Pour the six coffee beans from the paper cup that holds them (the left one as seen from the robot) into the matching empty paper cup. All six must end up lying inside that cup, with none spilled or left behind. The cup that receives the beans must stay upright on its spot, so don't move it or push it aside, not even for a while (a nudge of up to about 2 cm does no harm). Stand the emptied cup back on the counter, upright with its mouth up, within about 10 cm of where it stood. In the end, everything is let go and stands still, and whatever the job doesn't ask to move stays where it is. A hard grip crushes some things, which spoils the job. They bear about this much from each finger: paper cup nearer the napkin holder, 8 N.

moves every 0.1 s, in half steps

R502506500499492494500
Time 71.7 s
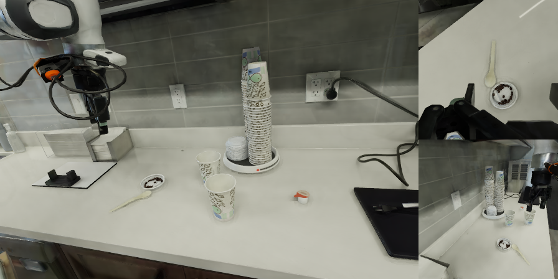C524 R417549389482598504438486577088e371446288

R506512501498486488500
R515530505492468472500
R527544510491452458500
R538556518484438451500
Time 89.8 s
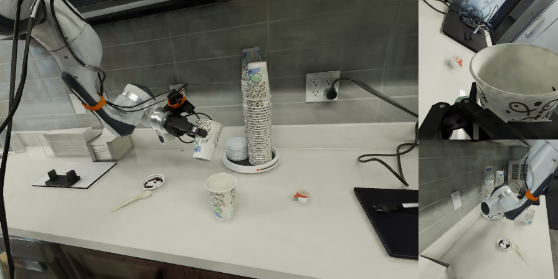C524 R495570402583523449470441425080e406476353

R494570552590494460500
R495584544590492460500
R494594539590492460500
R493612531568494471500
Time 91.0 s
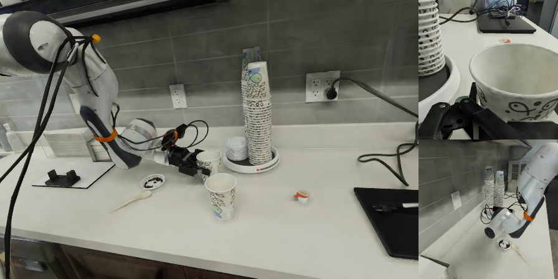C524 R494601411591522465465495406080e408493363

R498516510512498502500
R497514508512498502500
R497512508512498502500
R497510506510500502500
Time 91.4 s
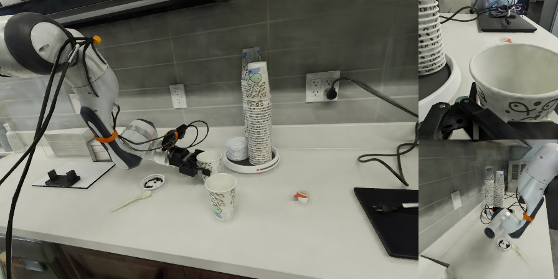C524 R494601411591523465465496406080e408493363

R497510506510500502500
R497508504508500501500
R497508504506500501500
R498506502
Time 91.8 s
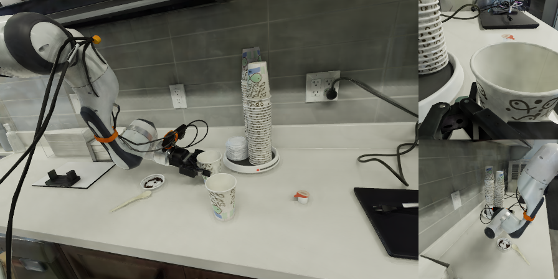C524 R494602412591524467466499406080e408493363

hold
hold
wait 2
R498500498500500500508
R498500498500500500508
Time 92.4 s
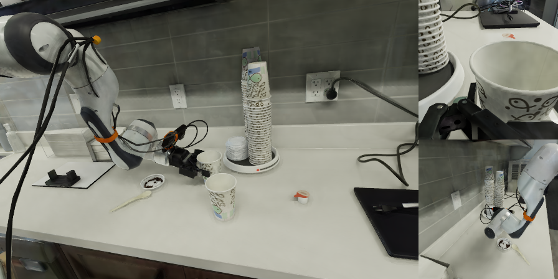C524 R494603412591524467466500406085e408493363

R500500498500500500505
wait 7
R481494505
R466488511
R436470520
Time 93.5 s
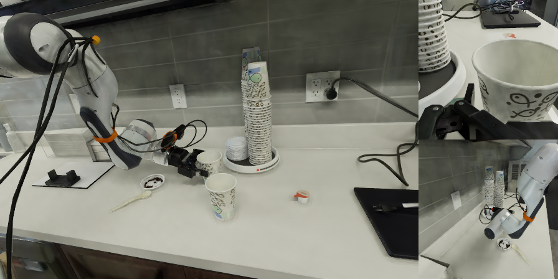C524 R492603413591524468467500406088e407493363

R411454526
R398432526
R397418522
R419422511
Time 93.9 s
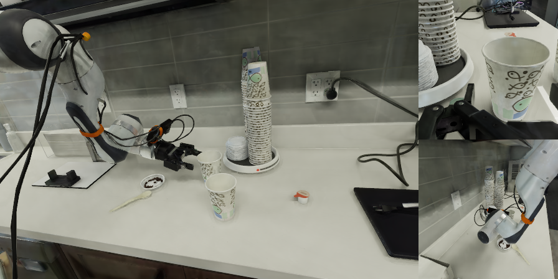C524 R479597420592525469467502405088e401490364

R443434499496504501500
R469454489494504501500
R487470482494504501500
R495478481492504501500
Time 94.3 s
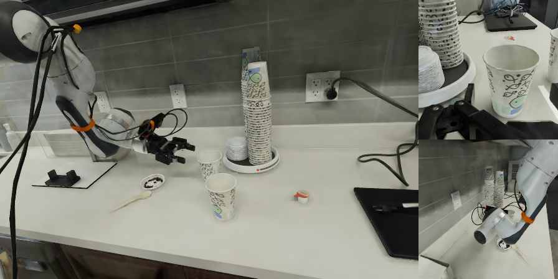C524 R474592421592525469468503405088e398486363

R495482481491504503500
R495482483493504503500
R496482485493504503500
R496484487494504501500
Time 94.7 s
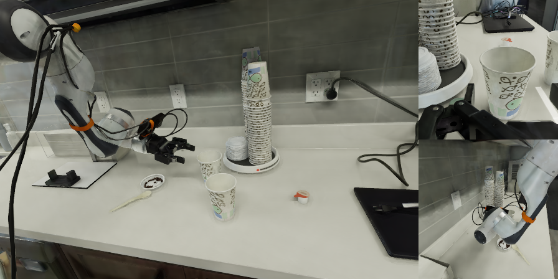C524 R474591420592524468467501406088e398486363

R497488491
R497496495
R498500498
hold
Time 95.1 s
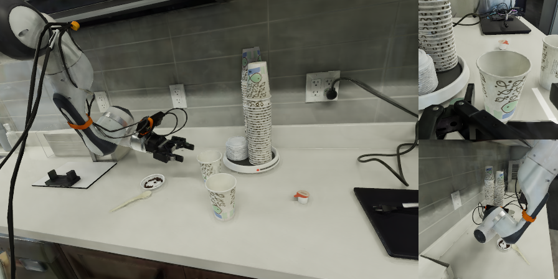C524 R473589419591524467466499406088e398485362

hold
hold
hold
hold
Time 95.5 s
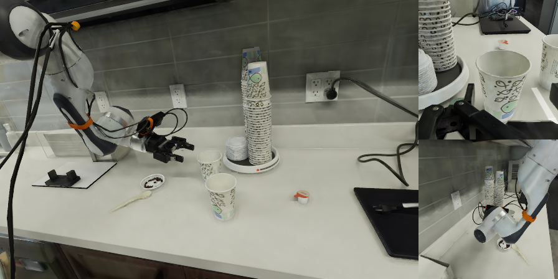C524 R474589419591524466466499406088e398485362

hold
hold
hold
hold
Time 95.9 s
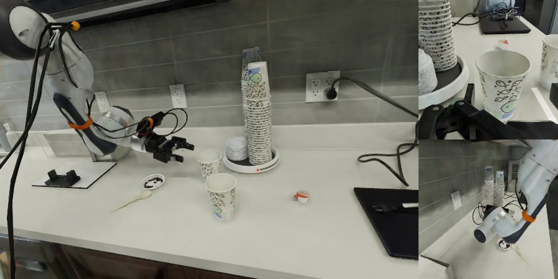C524 R473589419591524466466499406088e398485362

hold
hold
hold
hold
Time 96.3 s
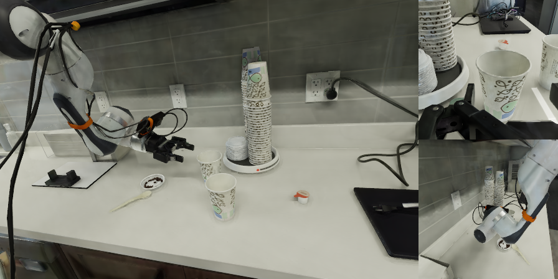C524 R473589419591524466466499406088e398485362

done
